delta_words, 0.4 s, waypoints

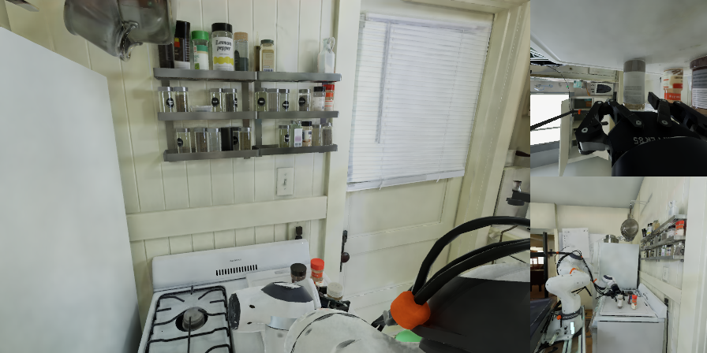R 200 500 629, 78 35 53, -57 2 82, 70. Camera 638, 0 23 97, 100 0 0

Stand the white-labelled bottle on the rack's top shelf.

R down 3 away 3 ccw 1 tipleft 1 close 4
